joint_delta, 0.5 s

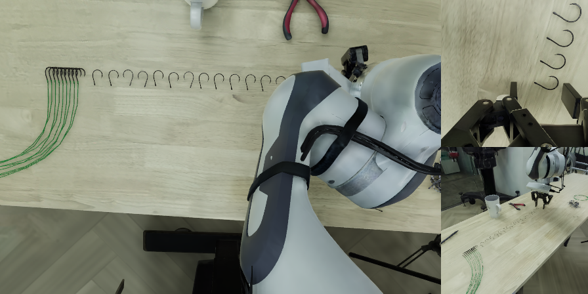R joints -1 55 -20 -92 27 144 46, 638 -219 26, 1 0 -100, 99 17 0, 54. Camera 645 -10 751, -15 2 -99, 1 -100 -2

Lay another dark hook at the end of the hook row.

R471402507334500565351501
